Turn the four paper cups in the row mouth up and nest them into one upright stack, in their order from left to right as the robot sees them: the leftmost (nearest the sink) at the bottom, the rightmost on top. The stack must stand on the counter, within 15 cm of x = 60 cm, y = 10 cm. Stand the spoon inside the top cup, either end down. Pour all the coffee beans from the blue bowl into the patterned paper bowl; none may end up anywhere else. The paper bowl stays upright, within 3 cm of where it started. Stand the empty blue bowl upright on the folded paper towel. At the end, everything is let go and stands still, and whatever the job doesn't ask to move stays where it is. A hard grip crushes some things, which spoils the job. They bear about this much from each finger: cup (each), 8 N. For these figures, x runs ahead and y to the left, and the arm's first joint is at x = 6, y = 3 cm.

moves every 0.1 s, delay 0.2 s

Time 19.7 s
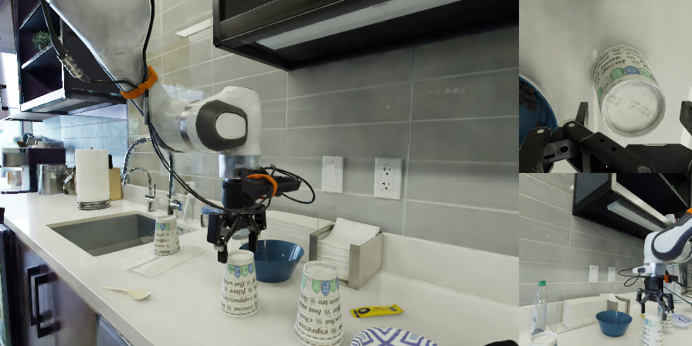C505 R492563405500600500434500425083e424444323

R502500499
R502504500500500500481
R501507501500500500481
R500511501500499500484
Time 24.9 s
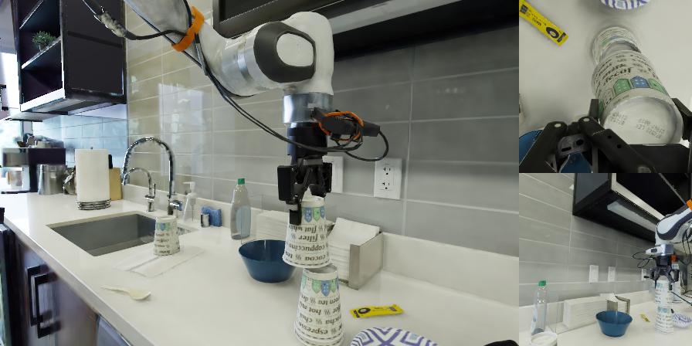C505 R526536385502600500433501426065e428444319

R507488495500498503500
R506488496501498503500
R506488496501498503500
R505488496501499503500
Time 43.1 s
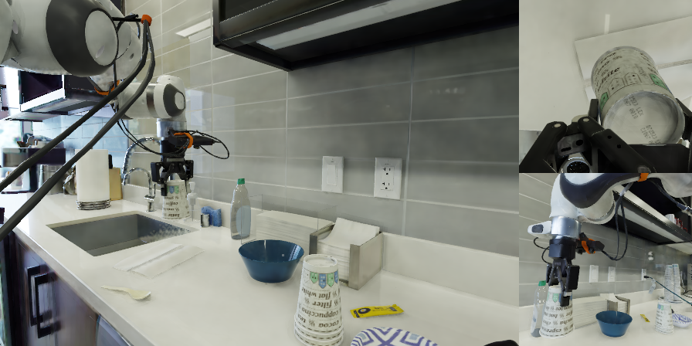C505 R441537478502600502439502421065e425461358

R514481458
R513484460
R516484460
R522484458
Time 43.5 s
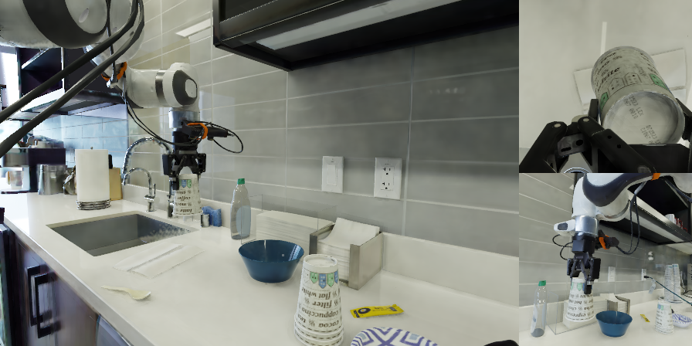C505 R450535468501600500439501421065e426456351

R517483465
R519483464
R519483463
R523483460
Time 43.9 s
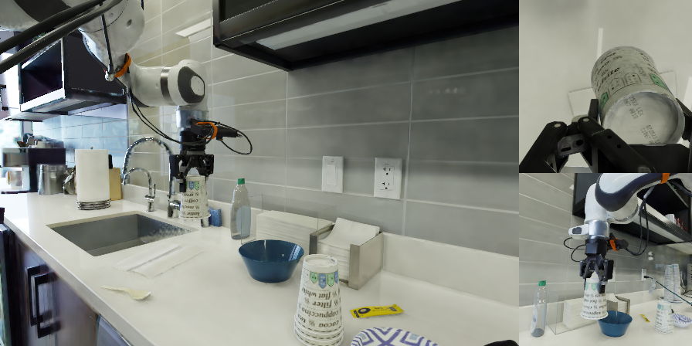C505 R458535458501600498439499420065e426452344

R516483468
R517483467
R518483466
R522483463
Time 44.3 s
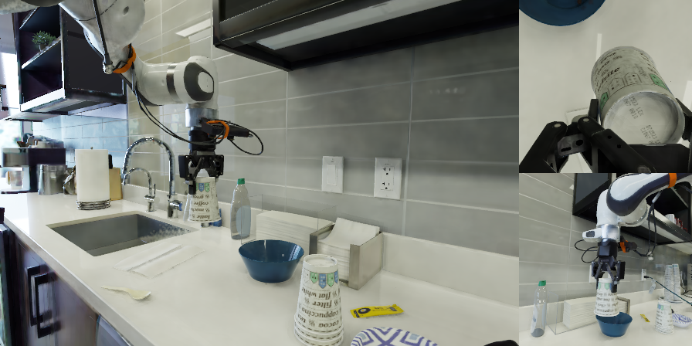C505 R466535449501600498439499420065e426449339

R516483470
R517483469503501501500
R518483468503501501500
R522483464503501501500
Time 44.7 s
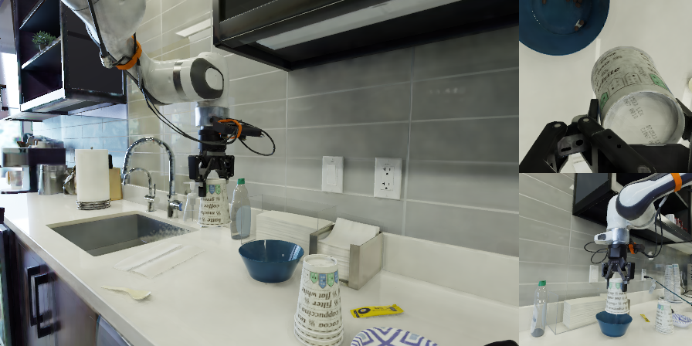C505 R475535441501600497439499420065e425447334

R515483471503501502500
R516482471503501502500
R518482470503500502500
R522483467503500501500
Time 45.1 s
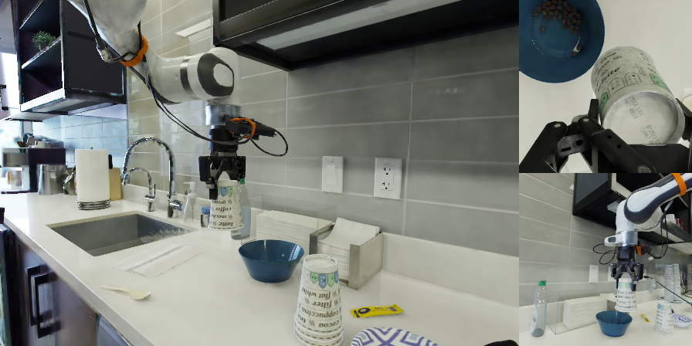C505 R483535432501600497439498421065e425446331

R515483473504501502500
R516483472504501502500
R517483471504501501500
R522483468504501501500
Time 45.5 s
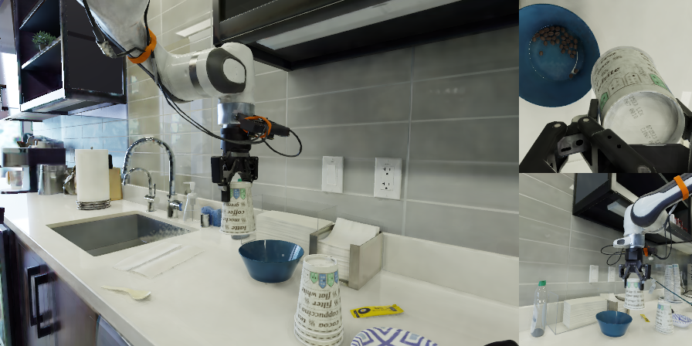C505 R490535425501600496439498420065e425445328

R515483475504501501500
R517483474504501501500
R518483473504500501500
R522483469504500501500
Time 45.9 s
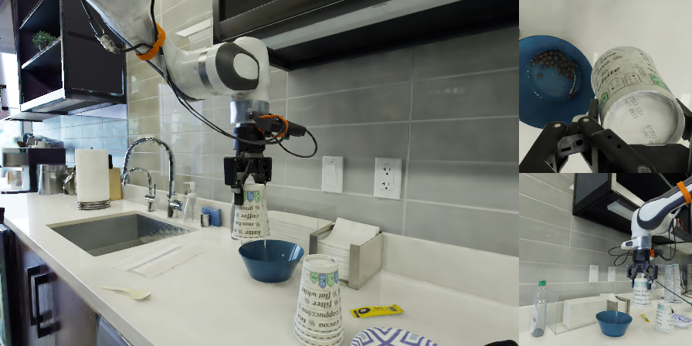C505 R499535415501600497439498421065e425445325

R516483476504501501500
R517483475504501501500
R518483474504501501500
R522483471504500501500
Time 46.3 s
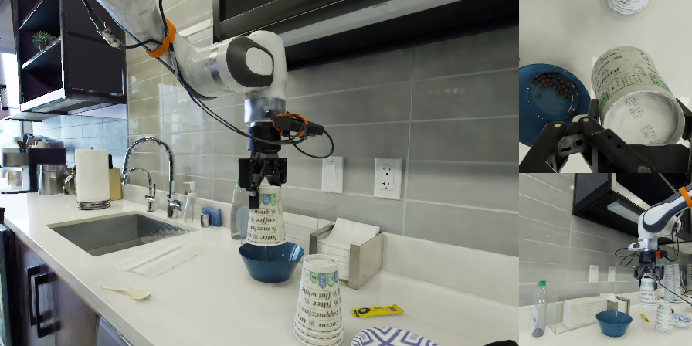C505 R507535407501600496439498421065e426444323

R516483477504500501500
R518482476504501501500
R519482476504501501500
R521482474504501501500
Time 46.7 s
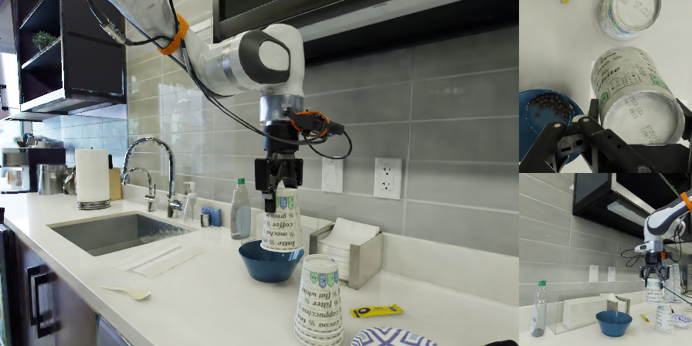C505 R515535398501600496440498420065e427444322

R517482479504501501500
R516482483504500501500
R513482488504500501500
R512482490504500501500
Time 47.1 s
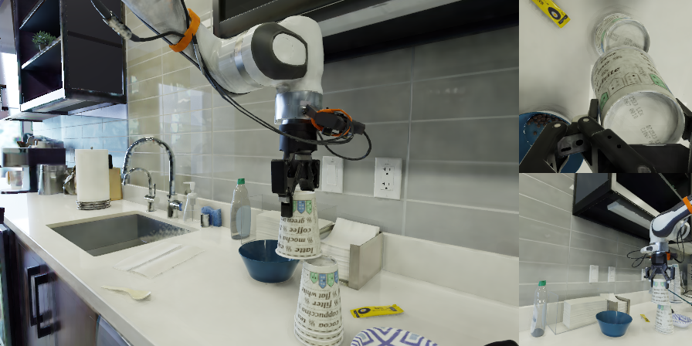C505 R522535389501600496439497421065e428444321

R512482493504501501500
R511482495504501501500
R509483498504501501500
R508483500504501501500
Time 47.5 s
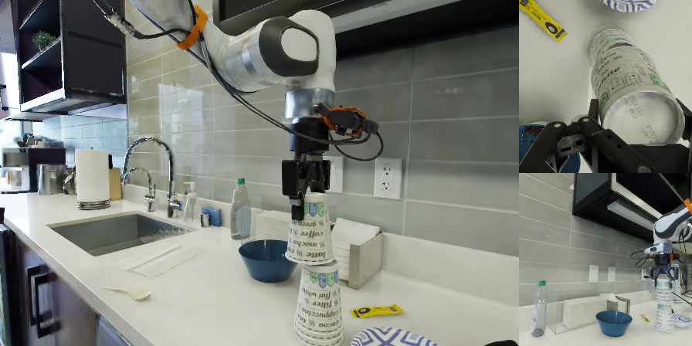C505 R525535385501600496440497420065e428444320

R508483501504501501500
R509483501504501501500
R509483501504501501500
R508484503504501501500
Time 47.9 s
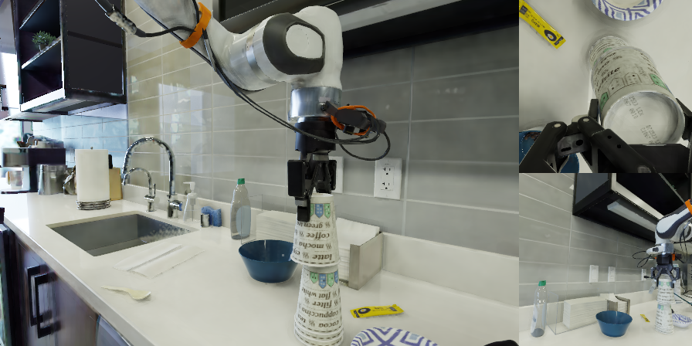C505 R528534382501600496439498420065e429444320

R505484505504501501500
R504484507504500501500
R503484508504500501500
R503483508504501501500
